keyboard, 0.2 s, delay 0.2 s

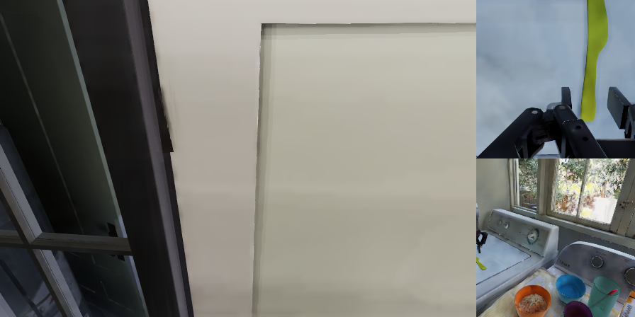R 882 934 1476, -2 100 -3, 99 1 -17, 40. Camera 1011, 0 48 88, 100 0 0

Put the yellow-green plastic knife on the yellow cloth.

-
